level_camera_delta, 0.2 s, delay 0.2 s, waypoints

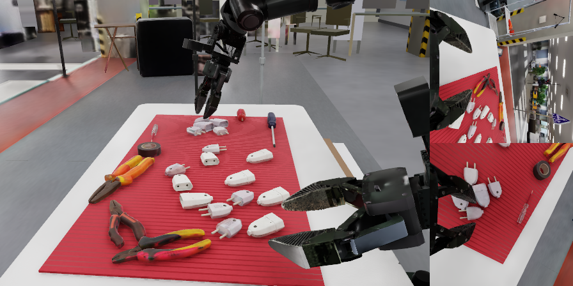R -41 361 1177, -34 93 -16, -44 0 90, 49. L 66 269 414, -88 37 30, 32 0 95, 86. Camera 395, 0 36 93, 100 0 0

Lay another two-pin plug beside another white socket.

R502517501500499500473 L500500500500500500499
